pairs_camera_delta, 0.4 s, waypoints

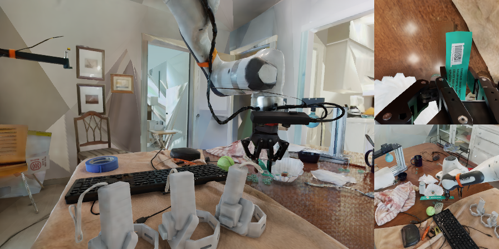R 230 135 571, -2 100 9, -99 -3 12, 32. Camera 228, 3 -100 -7

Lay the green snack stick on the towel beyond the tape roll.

position x=-164 y=-52 z=+52 rotation rx=-0.7 ry=-15.7 rz=-0.4 grip=-32
